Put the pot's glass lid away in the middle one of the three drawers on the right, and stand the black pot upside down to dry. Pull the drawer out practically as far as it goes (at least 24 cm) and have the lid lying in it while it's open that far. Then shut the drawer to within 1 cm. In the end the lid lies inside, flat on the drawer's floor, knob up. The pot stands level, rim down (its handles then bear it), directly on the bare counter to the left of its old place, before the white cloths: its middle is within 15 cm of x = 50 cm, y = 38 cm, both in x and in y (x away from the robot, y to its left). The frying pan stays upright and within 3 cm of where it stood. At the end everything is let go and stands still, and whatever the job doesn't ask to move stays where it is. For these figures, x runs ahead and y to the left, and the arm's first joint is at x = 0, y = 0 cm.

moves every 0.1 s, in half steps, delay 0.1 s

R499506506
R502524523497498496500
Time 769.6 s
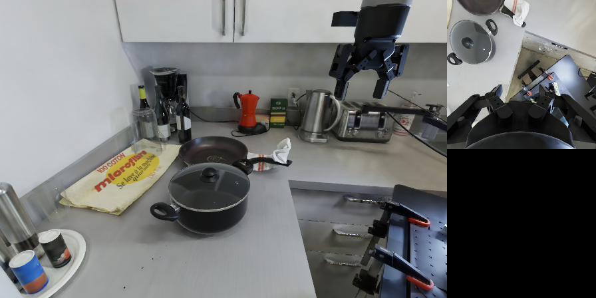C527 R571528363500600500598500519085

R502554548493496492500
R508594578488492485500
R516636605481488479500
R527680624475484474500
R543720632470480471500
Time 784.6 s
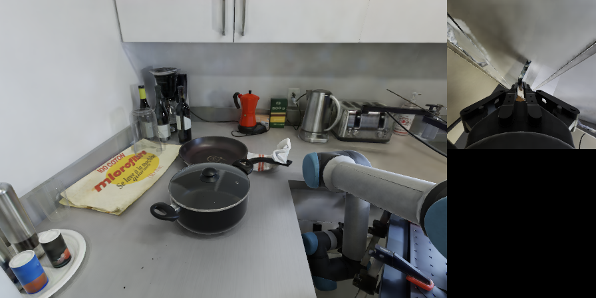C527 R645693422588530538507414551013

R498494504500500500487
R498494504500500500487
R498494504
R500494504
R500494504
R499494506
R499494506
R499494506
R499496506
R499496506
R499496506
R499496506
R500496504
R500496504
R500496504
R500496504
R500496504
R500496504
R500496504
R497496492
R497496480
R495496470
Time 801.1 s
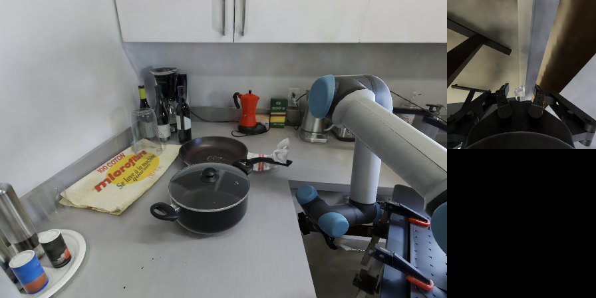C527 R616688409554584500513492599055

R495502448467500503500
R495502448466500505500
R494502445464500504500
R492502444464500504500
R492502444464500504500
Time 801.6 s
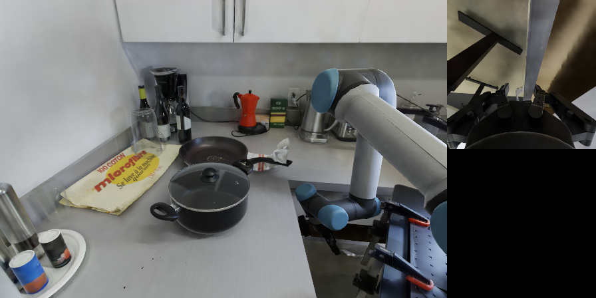C527 R615688402552585486512508599055

R492502444464500504500
R491502446464500504500
R491502446466500505500
R493502456473500504500
R493502456473500504500
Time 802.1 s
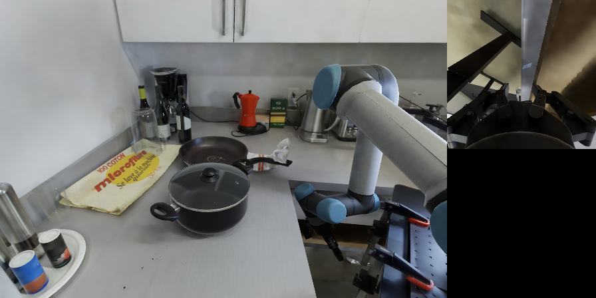C527 R614688394550582472512526596055

R491500455476500503500
R490500454473500504500
R490500450473502504500
R489500456476500503500
R490500454476500503500
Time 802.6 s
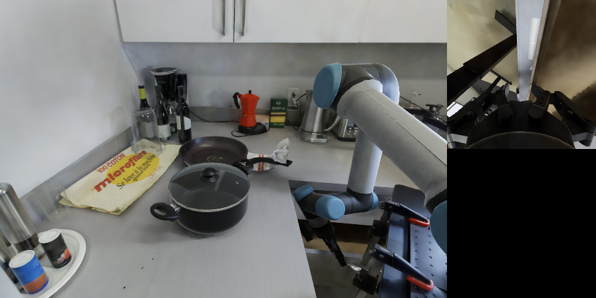C527 R613688388549578461512538592055

R488500453478500504500
R488500453477500506500
R487502451477502506500
R488502453478502504500
R489502456479502505500
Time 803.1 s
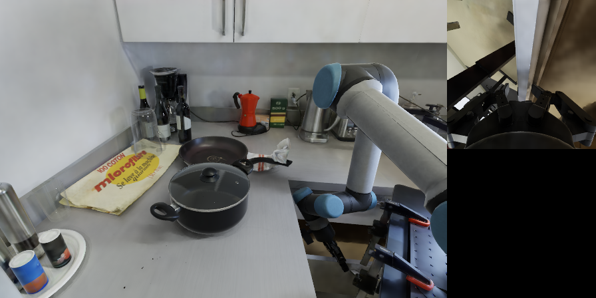C527 R612687382547574452511549587055

R490504459482500504500
R489504461482500504500
R490506461485500503500
R491506464485500503500
R490506466487500503500
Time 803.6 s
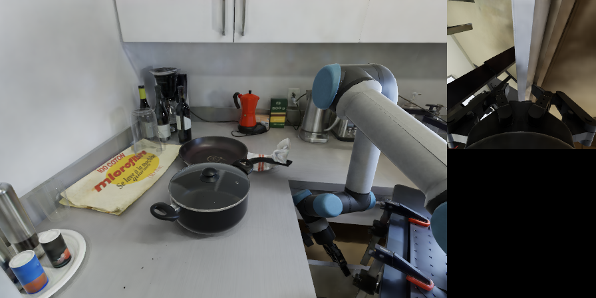C527 R610687377546571446510556582055

R491506469487502503500
R492506471490502502500
R495506475492502503500
R494504477493500501500
R496504478493500501500
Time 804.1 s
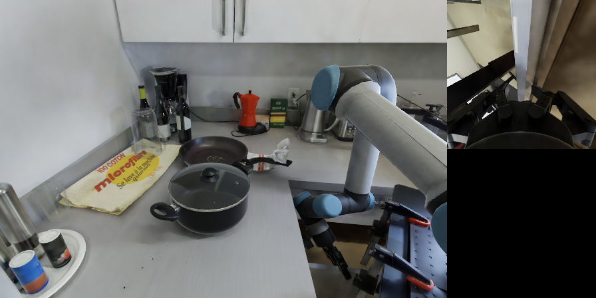C527 R609687373545568442510560579055

R496504478493500501500
R496504478493500501500
R495504479495500502500
R497506480
R496506482
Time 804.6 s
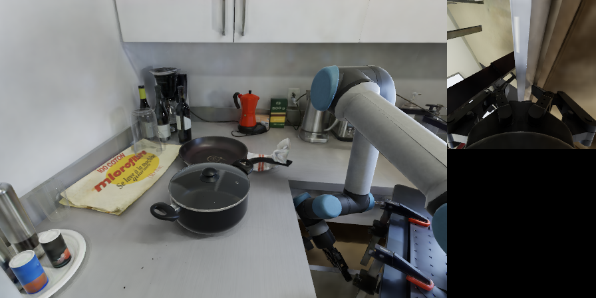C527 R609687372545567441510562578055

R497506480495500502500
R497504480
R497504480495500502500
R497504480495500502500
R497504480
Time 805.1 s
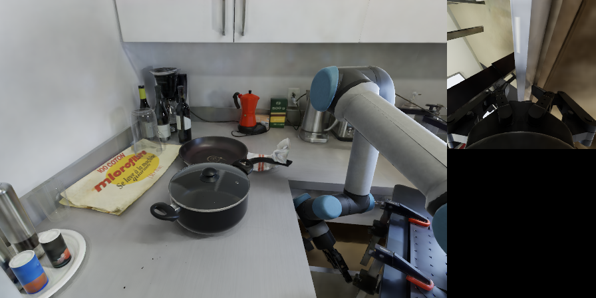C527 R609687370544567440510562578055

R497504480
R497504480494500499500
R497504480493500501500
R496504482
R497504485
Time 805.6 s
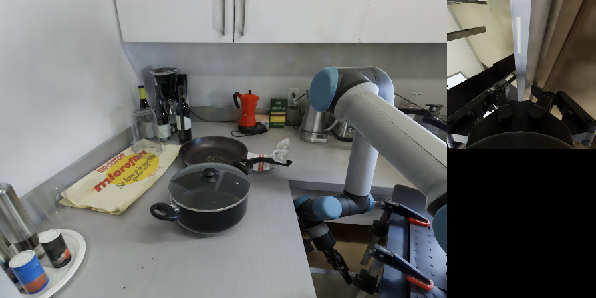C527 R608687369544566440510564577055

R497504487
R498504490
R498506490
R498506490
R498506490
R500504491
R499504493
R499504493
R499504493
R499504493
R499504493
R499504493
R499504493
R498502495
R500502496
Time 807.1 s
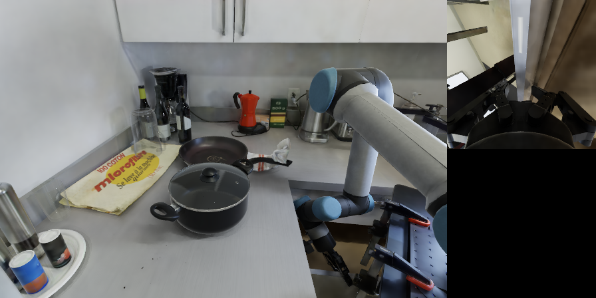C527 R608687368544565438509565575055

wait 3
R498492508502502501500
R496484516505502503500
R494476524507504504500
R495472527510504503500
R493468532510504503500
R490466533512506504500
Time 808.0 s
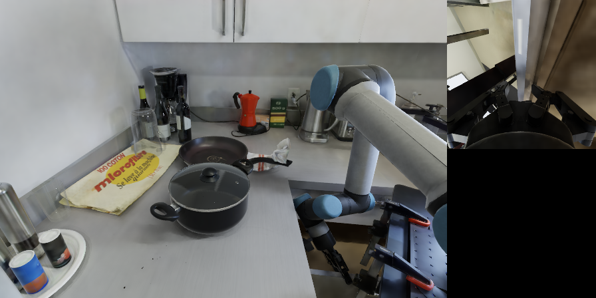C527 R607686369543567439509564576055

R488462537513506505500
R488466532512506504500
R486464531513506505500
R483464529512506506500
R480462530514506507500
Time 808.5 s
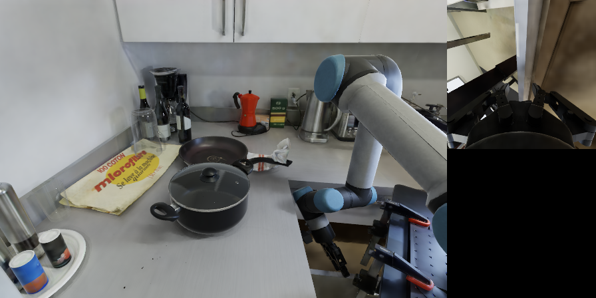C527 R605681372539571441510560579055

R481464528512504506500
R481464528515506505506
R479462528515506505506
R477460527515506505506
R480464526513506505506
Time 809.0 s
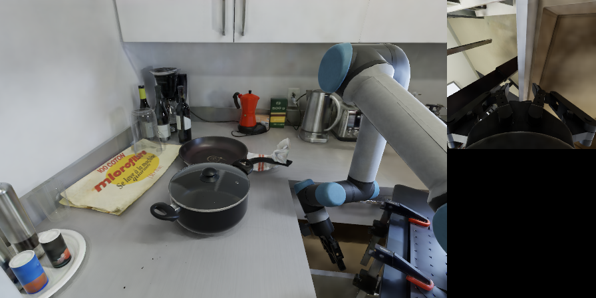C527 R602677376535575445510556582057

R485472521510504503500
R492480516508502502500
R496486512
R497490510
R498494508
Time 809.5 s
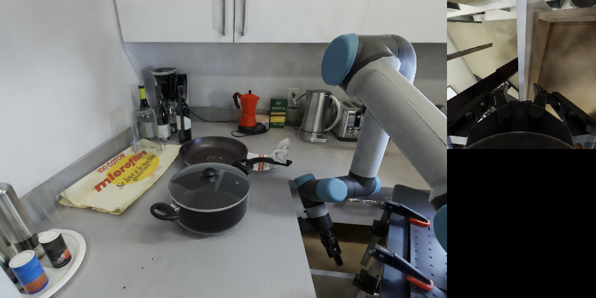C527 R600673377533578447511553584061

R500494509
R501496507
R502496505
R501498503
hold
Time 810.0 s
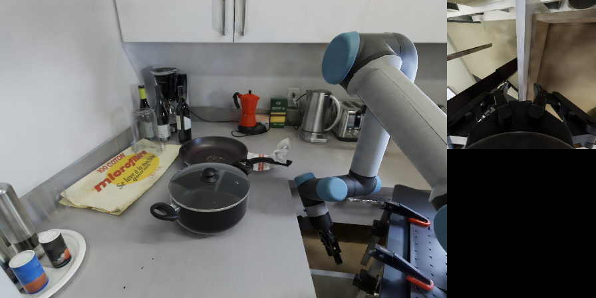C527 R600673378533579448511551585061

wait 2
R501496503
R499478511503502504500
R497452523507502504500
R494420538512504506500
R493386548518504509500
R492354555521506511500
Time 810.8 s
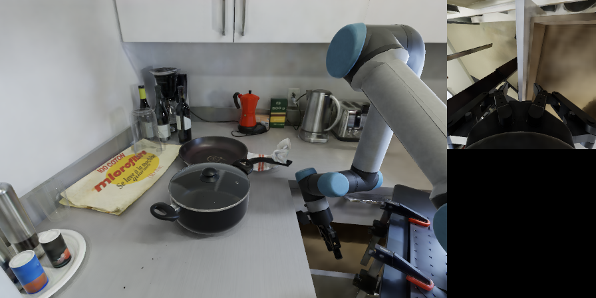C527 R600667381532581450511549587061

R494326555527506514500
R497304550530508515500
R502288541535508515500
R504280527538508517500
R508278511541508516500
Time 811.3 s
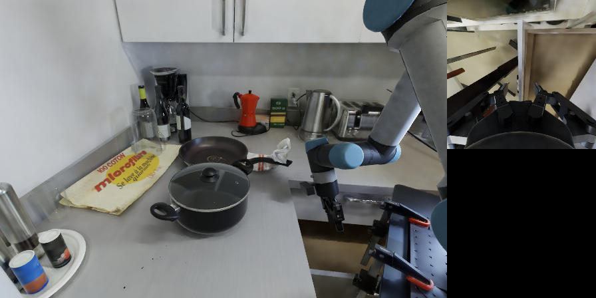C527 R599641390524589462511536592061

R511284492541508516500
R513294475543508517500
R515310461542506515500
R515330449542506515500
R515352440540506514500
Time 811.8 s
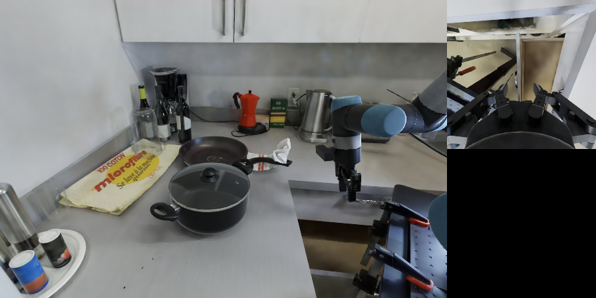C527 R601609389515597482513516598061

R512376437538504513500
R510398436535504511500
R508420441531504509500
R507440447527502509500
R504456457521502506500
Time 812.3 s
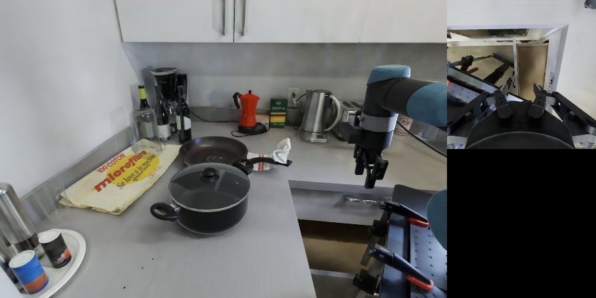C527 R603590380509600501515497599061

R503472468515502505500
R502484479510500503500
R500492487
R499498493
R500500496
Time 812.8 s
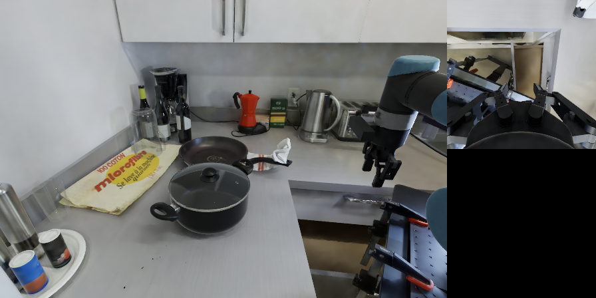C527 R603585376507599510516489598061

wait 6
R498498504
R493492510497502501500
R484482523496502500500
R474468538492502498500
R460454556490500497500
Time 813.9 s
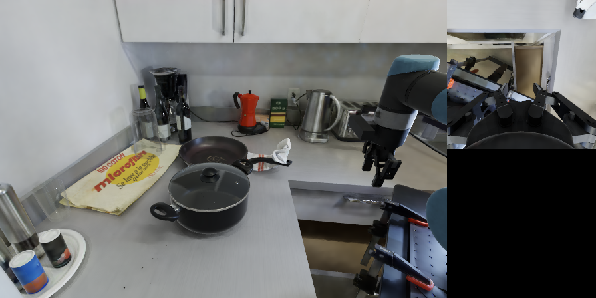C527 R603584377506599509516490598061

R446442571487500495500
R428432584486500493500
R409426595484502492500
R388424602481502488500
R367424607480502486500
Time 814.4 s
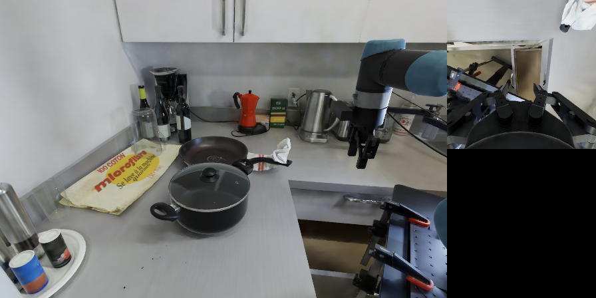C527 R594576387509600502516497599061

R345428607482500482500
R325434602481500479500
R304442593483500476500
R287452580484500474500
R271462563487498473500
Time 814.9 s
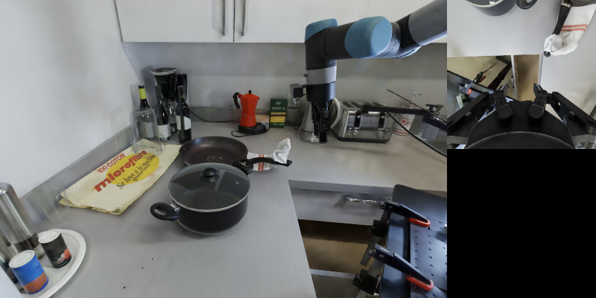C527 R571565403518598491517505598061

R261474542489498470500
R254486521491496469500
R252498497494496468500
R257510475498496468500
R267520455501494467500
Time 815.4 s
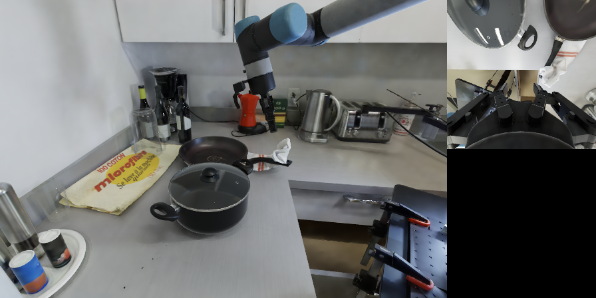C527 R536561409533593486517509598061

R280528438503494468500
R297534423505494469500
R316538416506494471500
R339538411506494474500
R364538415506494479500
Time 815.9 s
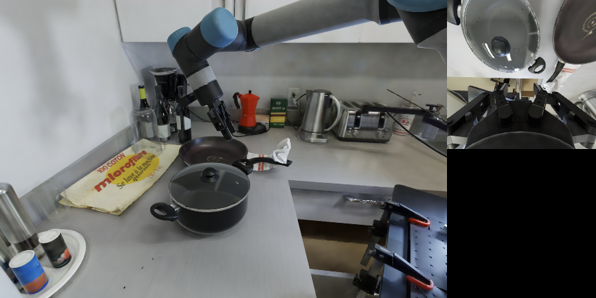C527 R504565400548587488516505599061

R388536421507494481500
R413530433507494486500
R438524450505496489500
R461516467504498493500
R476510481
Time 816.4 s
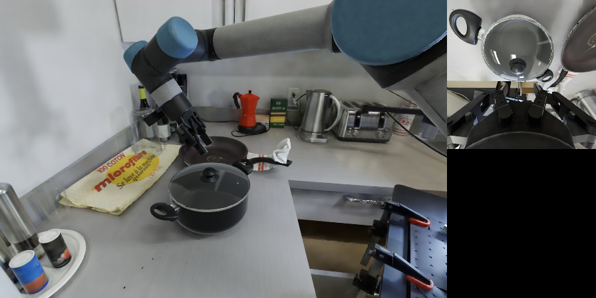C527 R488569389556582492513501599061

R488506489
R494504495
R495504497
R496504498
R496504498
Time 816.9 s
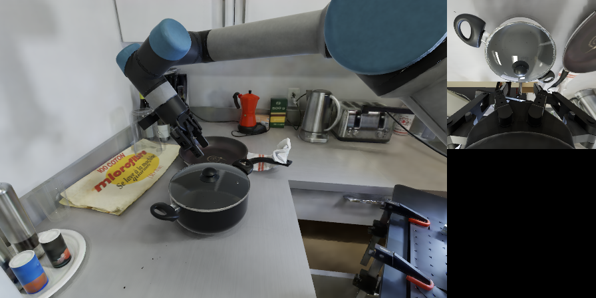C527 R486570388557582492513500599061

hold
hold
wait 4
R504510502500500500506
R507522499500500500506
R510534498500500500506
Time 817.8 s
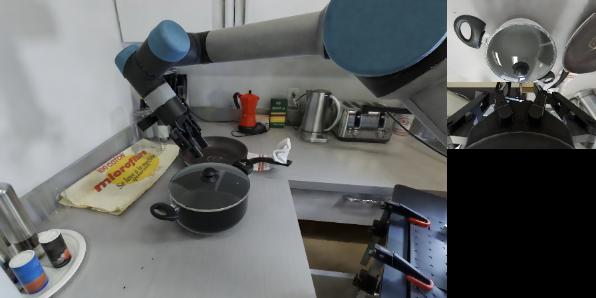C527 R486571387557582492513500599061

R513540497500500500506
R510532498
R512528499
R512526499
R512524499
